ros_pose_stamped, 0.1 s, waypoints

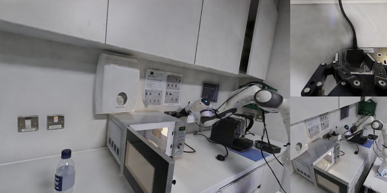R 815 69 195, 82 3 -57, -3 100 1, 64. Camera -119 960 484, 86 -51 -10, -50 -86 10
pose: {position: {x: 0.8148, y: 0.0686, z: 0.1955}, orientation: {x: -0.011, y: 0.887, z: 0.013, w: 0.462}}
gripper: {position: 0.0644}

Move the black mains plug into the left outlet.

pose: {position: {x: 0.8187, y: 0.0755, z: 0.1909}, orientation: {x: -0.016, y: 0.886, z: 0.008, w: 0.464}}
gripper: {position: 0.0637}
